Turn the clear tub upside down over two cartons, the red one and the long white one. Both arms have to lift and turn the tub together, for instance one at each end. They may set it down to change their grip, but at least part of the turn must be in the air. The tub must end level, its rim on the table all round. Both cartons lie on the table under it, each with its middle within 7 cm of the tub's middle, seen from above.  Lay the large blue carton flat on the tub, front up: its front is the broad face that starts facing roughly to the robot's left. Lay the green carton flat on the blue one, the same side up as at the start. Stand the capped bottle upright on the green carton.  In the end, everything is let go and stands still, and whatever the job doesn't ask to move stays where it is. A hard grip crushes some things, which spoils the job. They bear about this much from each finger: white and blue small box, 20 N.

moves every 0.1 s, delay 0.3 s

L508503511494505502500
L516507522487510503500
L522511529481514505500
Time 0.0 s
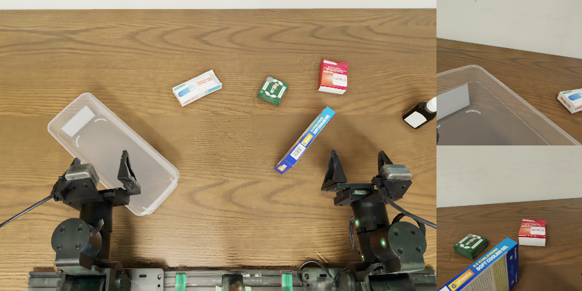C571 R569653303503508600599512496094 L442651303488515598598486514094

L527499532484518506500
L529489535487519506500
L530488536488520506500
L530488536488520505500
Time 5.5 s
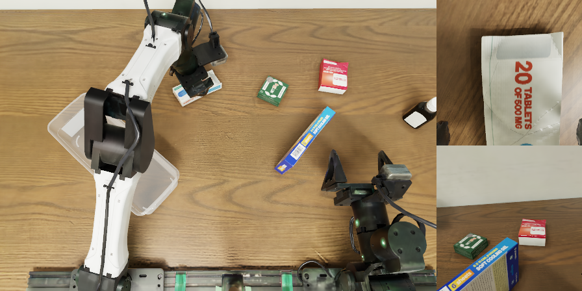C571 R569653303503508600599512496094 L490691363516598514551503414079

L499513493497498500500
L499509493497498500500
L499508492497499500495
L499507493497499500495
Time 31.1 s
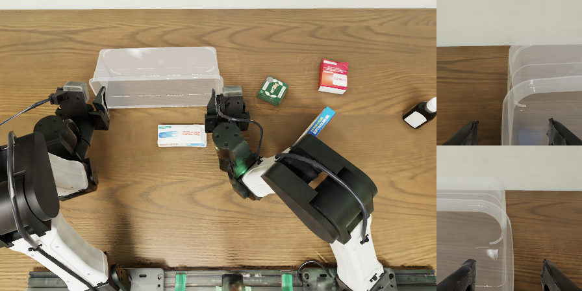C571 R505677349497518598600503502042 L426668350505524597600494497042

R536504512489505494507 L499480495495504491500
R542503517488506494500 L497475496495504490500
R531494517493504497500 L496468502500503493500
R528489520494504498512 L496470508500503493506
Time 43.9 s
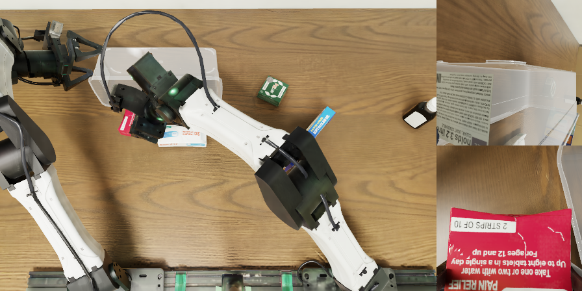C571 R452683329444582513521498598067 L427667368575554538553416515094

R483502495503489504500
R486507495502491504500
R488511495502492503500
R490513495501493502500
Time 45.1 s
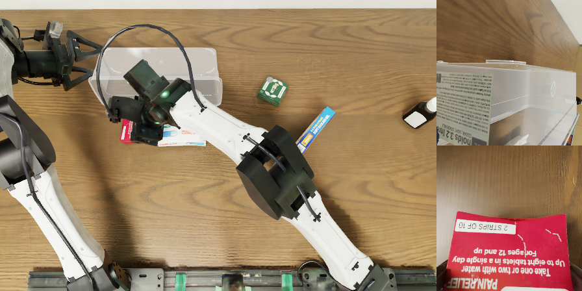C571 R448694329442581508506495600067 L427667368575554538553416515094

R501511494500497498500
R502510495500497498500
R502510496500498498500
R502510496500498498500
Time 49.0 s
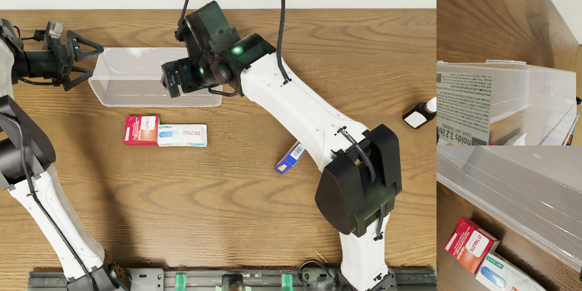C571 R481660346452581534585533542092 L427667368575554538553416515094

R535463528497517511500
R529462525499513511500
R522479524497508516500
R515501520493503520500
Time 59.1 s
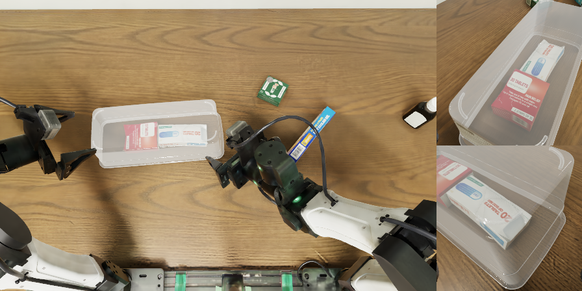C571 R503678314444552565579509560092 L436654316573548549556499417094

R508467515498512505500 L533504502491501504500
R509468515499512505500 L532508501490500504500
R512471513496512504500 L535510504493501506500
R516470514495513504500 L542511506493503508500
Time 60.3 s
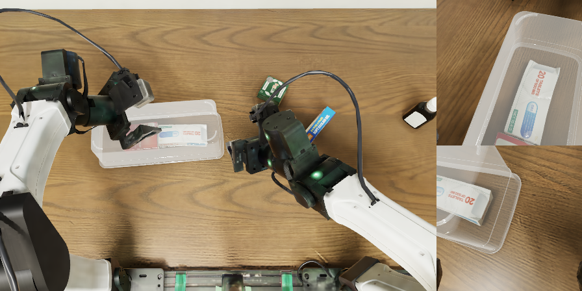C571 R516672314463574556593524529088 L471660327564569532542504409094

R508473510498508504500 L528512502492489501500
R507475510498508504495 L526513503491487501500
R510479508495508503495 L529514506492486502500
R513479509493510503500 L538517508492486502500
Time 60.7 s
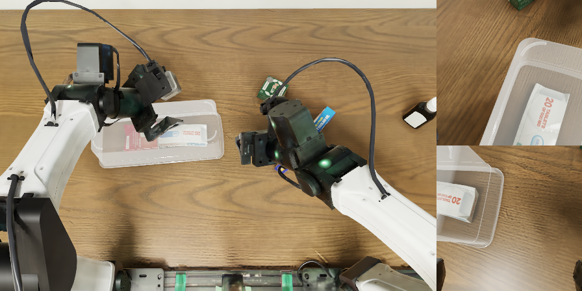C571 R521670314469580551595526518083 L481660333560571537547506412094

R508481510496508503500 L526516505492487502500
R508483509496507503495 L524514508493486502500
R511485508493508502495 L528509514495486502500
R514484509492509502500 L538507518496486502500
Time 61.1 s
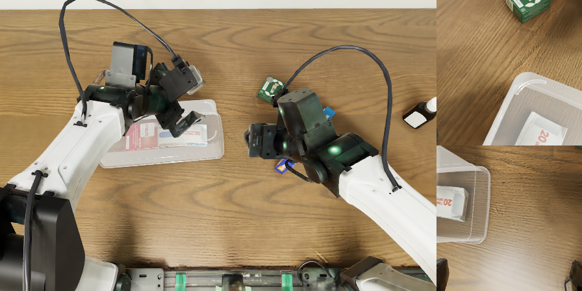C571 R525668314472585545596528506079 L492664336555574539555503417094

R508483510496507502500 L528502515498488502500
R508484509496507502495 L527501516499487502500
R511485507494508502495 L530501519499486502500
R514485508492509502500 L539502521499485502500
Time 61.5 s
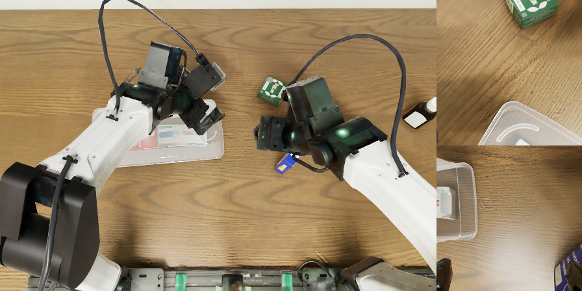C571 R530667314476590536596528495074 L502668340550577540563499422094

R509485508495507502500 L529502515499488501500
R509485509496507502495 L527502515499487501495
R511486507494507501495 L530501517499486502495
R515486508492509501500 L538503519498486502500
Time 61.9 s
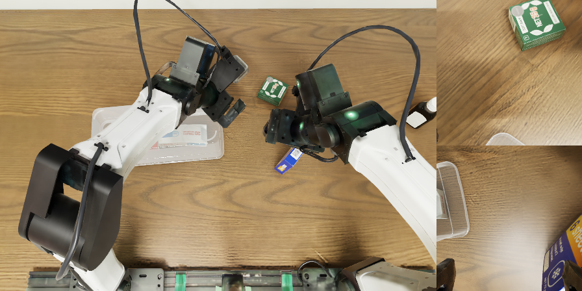C571 R534666314478594527595527484070 L513669345544579542570499429094

R510487509495506501500 L529503512499489502500
R510487509495507501495 L527504514499488502500
R512487507493507501495 L529504516499486502500
R515487508492509501500 L538506519500485502500
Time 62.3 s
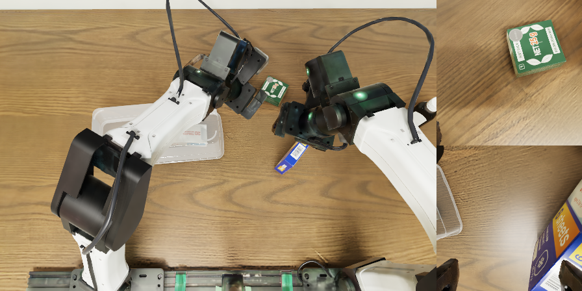C571 R538666314480596517593524473065 L523671350539581544577498436090

R518488508490510501500 L536513515499486502500
R518488508490511501500 L529516514499486502500
R516489509492509501500 L519515513500488502500
R515489508492509500500 L510508509501491501500
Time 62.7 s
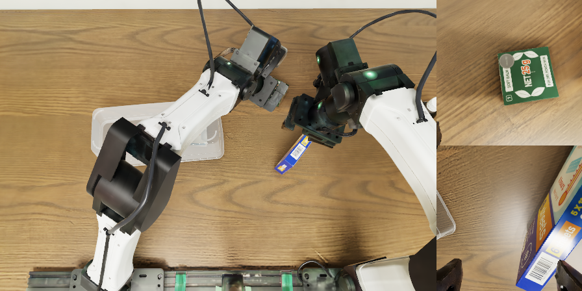C571 R543664314481598505590519462060 L533674356532583545583498445090

R515490507492508500500 L505501504502494501500
R514491507493508500500 L504497502502496501500
R511492507495506500500 L504497501502497501500
R508493506496505500500 L505498500
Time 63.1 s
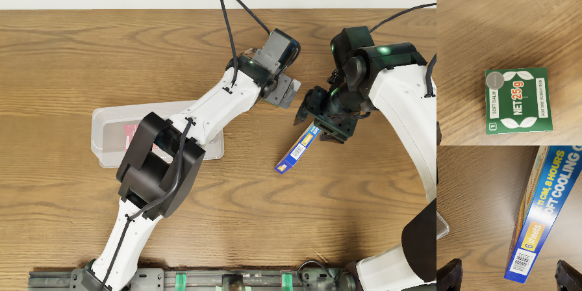C571 R549663314481598493586513450060 L537679359527585546588498452090

R507495506496505500500 L504500499
R508496505495506499500 L504500499
R508497505495506499500 L502500500
R508497506495506499500
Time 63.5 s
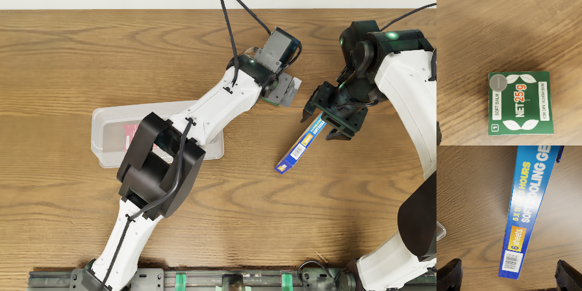C571 R552664315480597485582509444060 L537678359526584548589499454090

R506495505497504500500
R504494505
R502492504
R501491504
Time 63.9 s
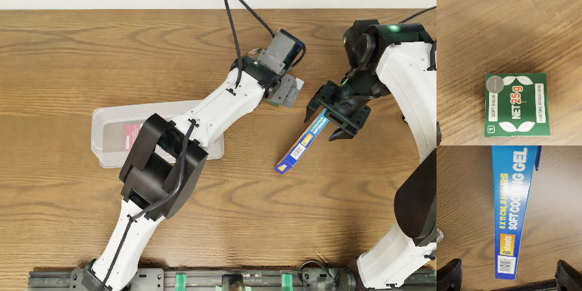C571 R554665315479595478579503438060 L538678359525584549589500454090

R501492504
R501492504
R501494503
R501497501
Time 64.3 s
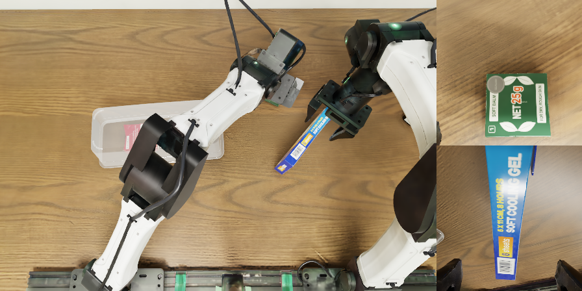C571 R554664315478595478578504438060 L538678359525584549589500454090

R501498500
R501498500
R501498500
hold
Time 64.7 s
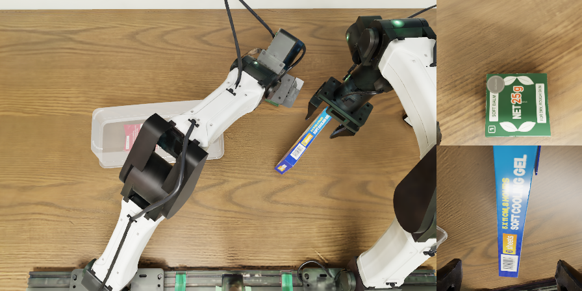C571 R554663316478595479578504438060 L538678359525584549589500454090

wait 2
R502509503501502499500 L503513502
R502517506501503499500 L506523503500499500500
R502519504500503499500 L506524503
R501522497496502499500 L504523502
R501524496496502500500 L504517503
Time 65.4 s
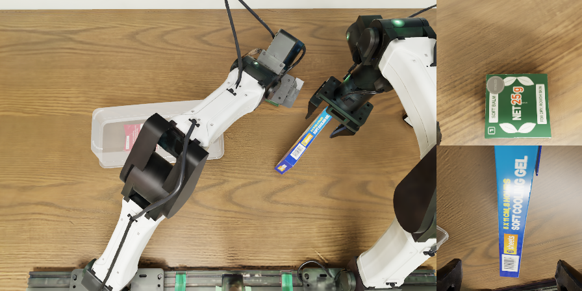C571 R554664318478596482577506437060 L538680360525584549589500454090

R501525496496501500500 L503514504
R501523495496501500500 L502515502
R501519495496501500500 L501512501501498500500
R500518495496500500500 L501511501
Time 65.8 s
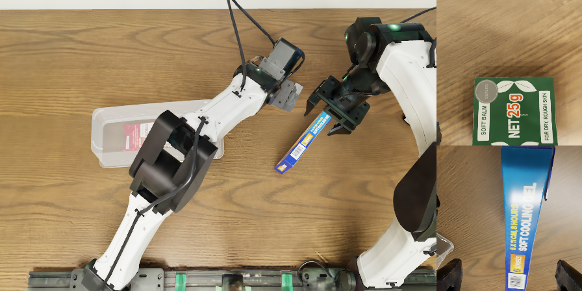C571 R554668319478596483576506435060 L540687361525584548589500455090

R500518495496500500500 L500510500
R500519494496500499500 L499514499
R500519494496500499500 L498516499
R500518494496500500500 L498514499
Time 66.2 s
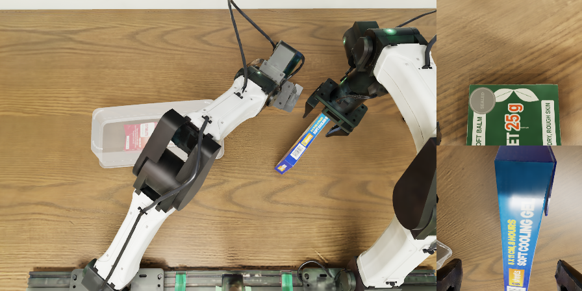C571 R554670320478596483576506435060 L541689362525583549590500455090

R499516494496500500500 L498511498
R499514494496500500500 L498507498
R500513494496500500495 L498505498500500501495
R500512494496500500495 L498505498500500501495
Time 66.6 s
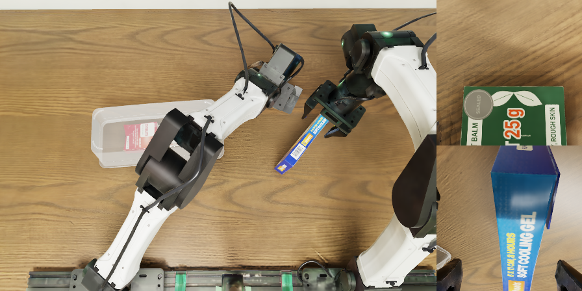C571 R554672320478596483576506435060 L541692362525584549590500456090

R500512494497500500490 L498505498500500501490
R500512494497500500490 L497506498499499501490
R500510495497500499490 L497506497499500501490
R500506497498500500490 L498505497499500501490
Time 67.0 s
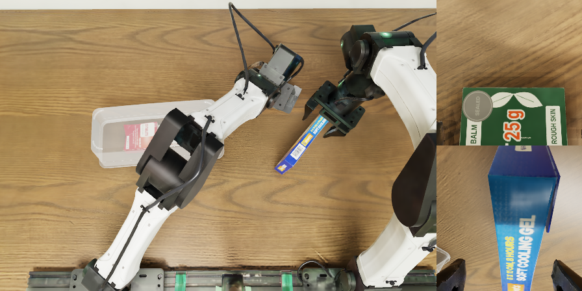C571 R554673320478596482576506435052 L541692363525583550590500456082

R500502499499499500490 L499504498499500501490
R499500499500499500490 L500501499500500501490
R499500500500499500490 L500501499500500500490
R499500500500499500490 L499501500500500500490
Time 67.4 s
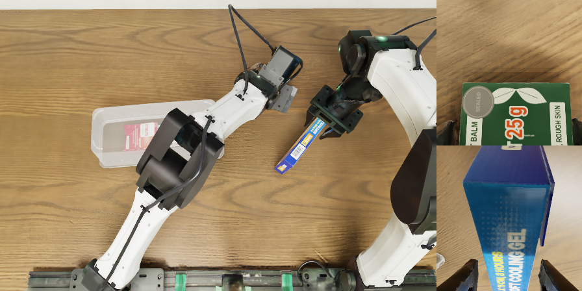C571 R554675318478595480575504434036 L540693362524584549590500456067

R499500500500499500490 L499501500500500500495
R499500500500500500490 L499501499500500500495
R499500500500500500490 L499501500500500500495
R499500500500500500495 L499501499499500500505
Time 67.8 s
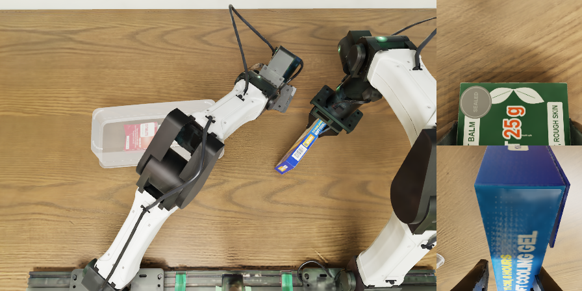C571 R554675318478595480575504434026 L540693362524584549590500456063

R500500500500500500495
R500500500500500500495
R500500500500500500505
hold
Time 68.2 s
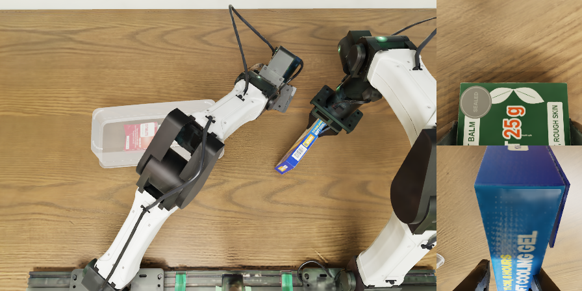C571 R554675318478595480575504434025 L541693362524583550590500456063

hold
R500482500502501501500 L495483498
R500464500504502503500 L491465496
R497446502510505508500 L480445493
R494432509520508512500 L473427493503501498500
R494440509519507511500 L481430502507501495500
R484440506519508514500 L476421505509501494500
R476443503519509516500 L468423499507501495500
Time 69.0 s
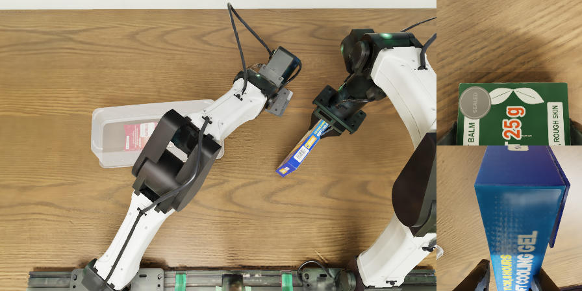C571 R554668317474595482574507433025 L534691356518589542590502456063

R468449500518510517500 L465428495506502496500
R463456495516509517500 L468429498507502495500
R460466492512508516500 L472434498507502495500
R467476491507506513500 L481448498506503496500
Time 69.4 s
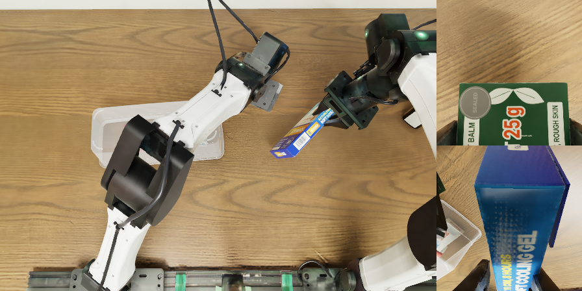C571 R550654320464593504566529431025 L524675354519588544590502457063

R467480490507506513500 L480450498506503496500
R465483491510506514500 L477449496506503496500
R460484488510506515500 L472443494506502496500
R468483488507505513500 L478446498507502495500
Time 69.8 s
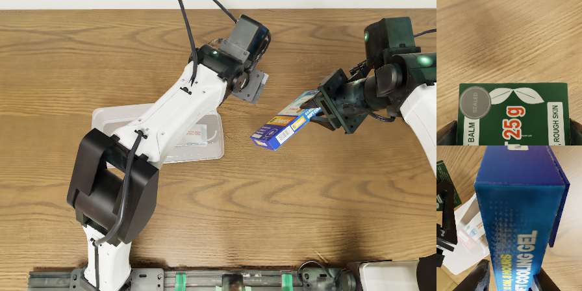C571 R540649320455588518558544431025 L516664352520587545590502456063

R468486488506506513500 L479445497508502495500
R465489490509507513500 L477447495507502496500
R461491488510508514500 L472444493506502497500
R476491489505507510500 L481449498508502496500
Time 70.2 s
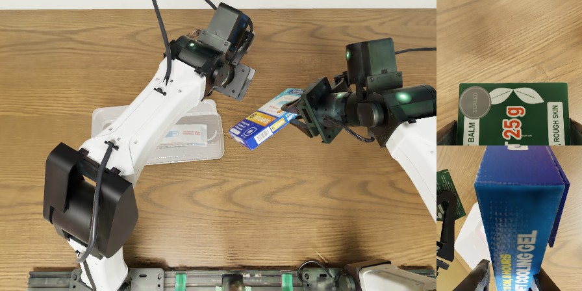C571 R529648319448580530549557434025 L508655350520587544590501457063

R477493491506509508500 L485448501509503495500
R470494494511510508500 L486446500509503495500
R468493492512510508500 L484444500510503495500
R470496492511512507500 L490447504512502494500
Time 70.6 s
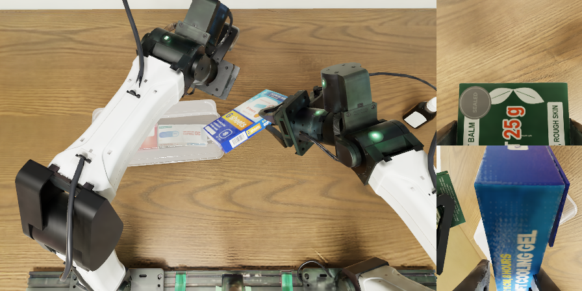C571 R518649317442571540540568439025 L501650346519589542590501457063

R471497496514515507500 L497453505511502494500
R475496497513514506500 L500461504510502495500
R476499498513515506500 L501464504509502495500
R474502502514517506500 L500465505509502496500
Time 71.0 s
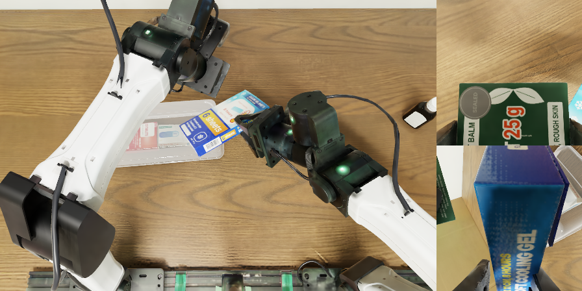C571 R503651314438558553531580448025 L497644345520588542590501456063

R476505501512516504500 L500465505509501496500
R478509501512517503500 L499469504508501496500
R477505502514517505500 L499478501505501497500
R479504501513516504500 L500490501
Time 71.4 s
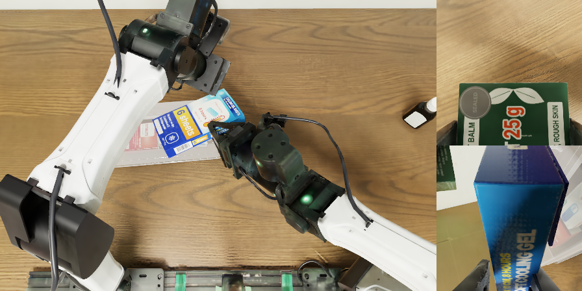C571 R490652311439545565521589459025 L497641346522587545589501455063

R480508501513516503500
R478507501515517505500 L500504500
R479505501515515504500 L500504500
R480504502514514503500 L500504500
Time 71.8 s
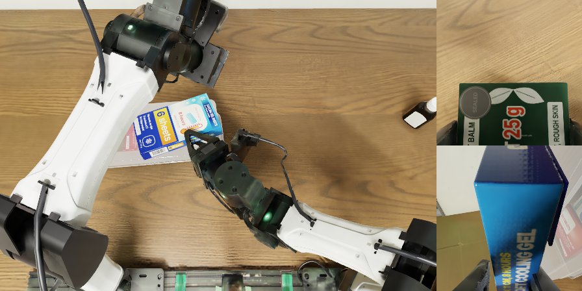C571 R479656311445531577512595470025 L497634346525583549589500454063

R482497505514513504500 L500504501
R483496504513512504500 L500504501
R486498502511510502500 L500504501
R489495502509508501500 L500503501
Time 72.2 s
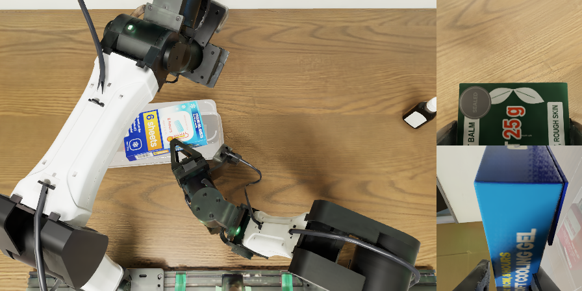C571 R471663310452517586504598483025 L497634346525584549589500454063

R493494503506506501500 L500504501
R495494503504504501500 L500503501
R495496502503503501500 L500503501
R495498501503502501500 L500503501
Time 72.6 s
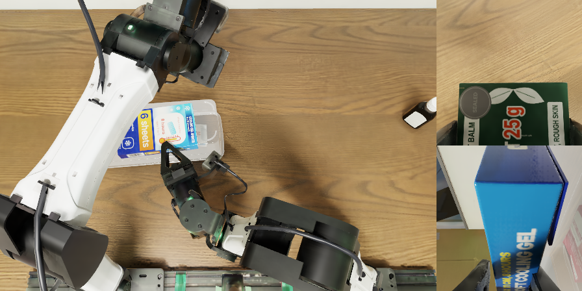C571 R468666310458510590502600490025 L497634346525584549589500454063

R495500500503502501500 L500503501
R494502500503502500500 L500503501
R494502500 L500502501
R495500500
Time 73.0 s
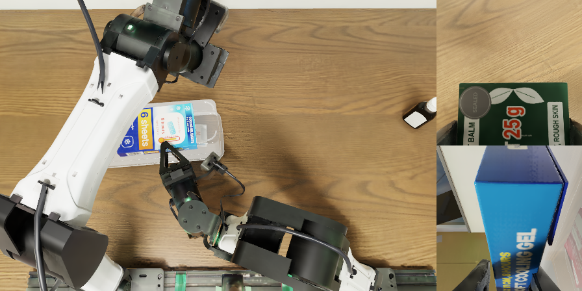C571 R468667311459507591500600492025 L497634346525584549589500454063

R496500500
R496499500
R496499500
R496499500
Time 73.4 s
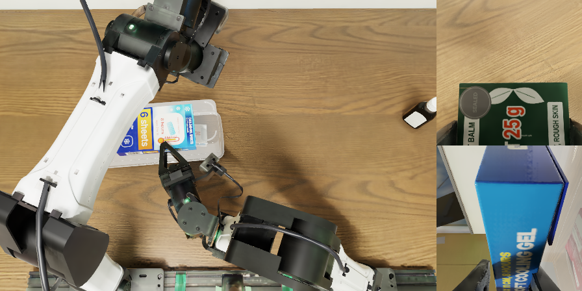C571 R467667311460506592499600493025 L497635346525584548589500454063

R496499500
R497499499
R497499499
R498499499
R498499499
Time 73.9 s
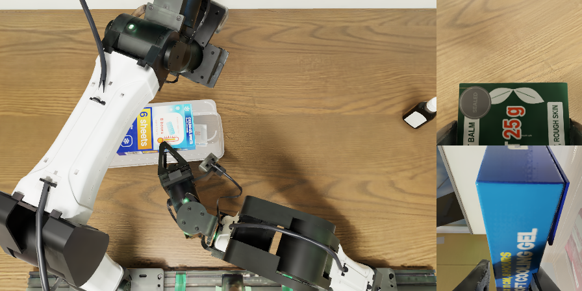C571 R467667311461506592500600494025 L497635346525584548589500454063

hold
hold
R499499500500499500540
R499499500500499500540
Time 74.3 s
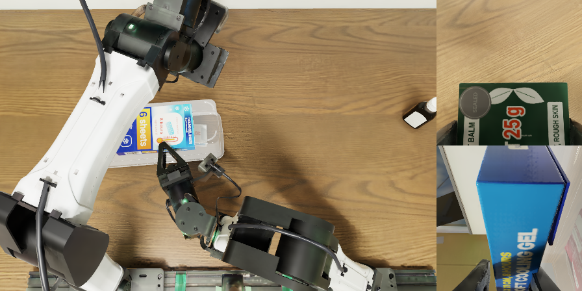C571 R466667311461505592500600494025 L497635346525584548589500454063

R500503500499499499527
R502513499497498497507
R502514499497498497500
R502515499497498497500
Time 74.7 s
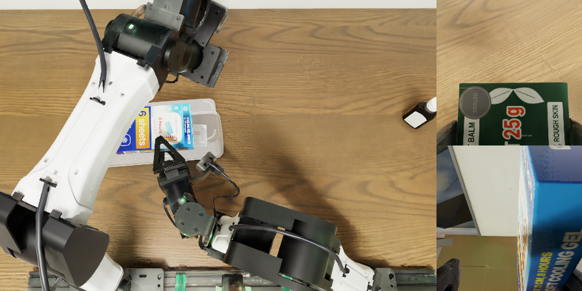C571 R466663311462502593496600497066 L497635346525584548589500454063

R502516499497498497500
R502516499497498497500
R505516493494498496500
R507516487491498496500
R512517478486498496500 L490508491
R516517470482499498500 L480515483
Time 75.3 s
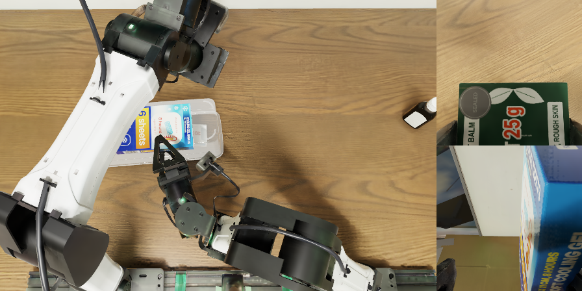C571 R466663311462502593497600497069 L497635346525584548589500454063

R514494477486501507500 L478517479
R519471489494502512500 L476511474
R528474497499501507500 L475508473503502499500
R536485499501499499500 L471513469
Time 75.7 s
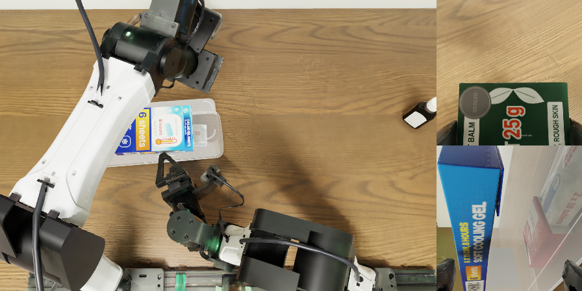C571 R468675302460526588516596479070 L492641344523586546590500456063

R526487499 L480510476
R529485506502498496500 L482513476
R536484510503496494500 L481516475502503500500
R544484513504495491500 L475521471
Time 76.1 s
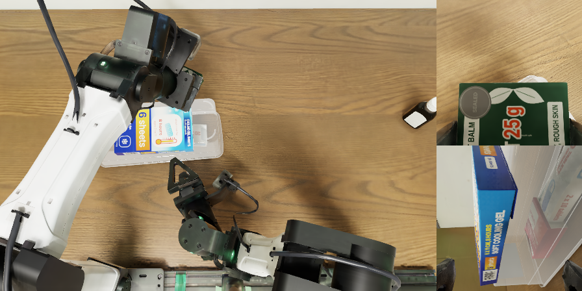C571 R477672299459527587516596477070 L483645337523585548590500456063

R533486510504495493500 L481514477
R530487509504494492500 L485515480
R534490509503493490500 L487518481501503499500
R542488511504493489500 L485523478
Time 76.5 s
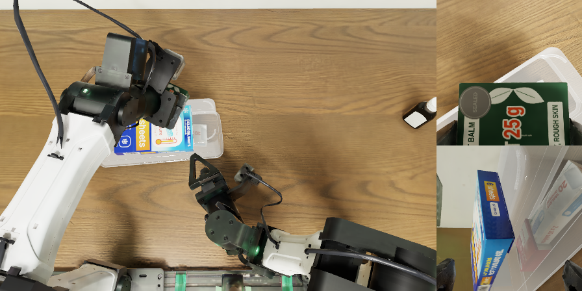C571 R489670302460530587526594480070 L475651331523585548590500456063

R530487508504493493500 L490518482
R528488507504492492500 L495515486
R532491507504491489500 L499514490
R540489509505492488500 L499517490
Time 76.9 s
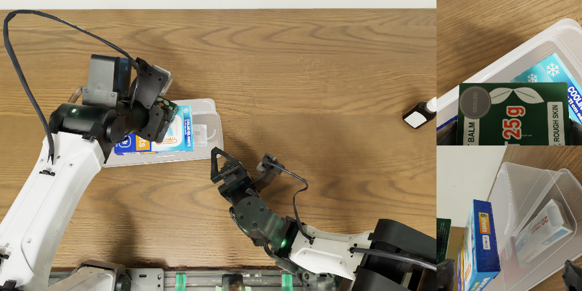C571 R501669306460533585539590483070 L470657327524585547590500456063

R528488506505492492500 L500514491
R524489504505491493500 L500509491
R525492504504491492500 L500504492
R531491505505491491500 L500503493
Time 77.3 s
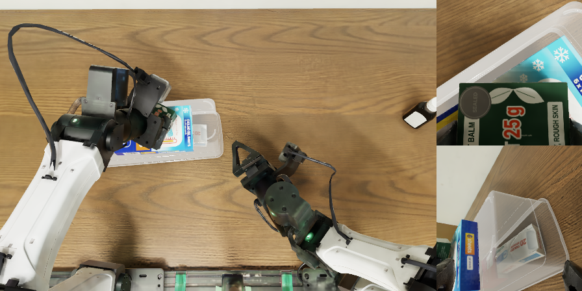C571 R513669309461538584552584486070 L470661326524584548589500455063

R531489505506491490500 L501503493
R530490504506490490500 L501503493
R529490503506489490500 L500503493
R528490503506489490500 L500503495
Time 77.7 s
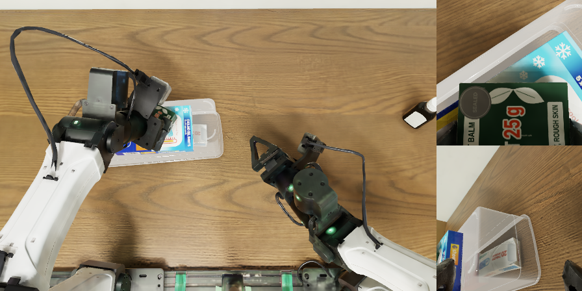C571 R525669312462542582562578489070 L470661326525584548589500454063

R527488504507489490500 L500504497
R526484506508489490500 L500503498
R526480508509488490500 L500503498
R526475511511488489500 L500503498
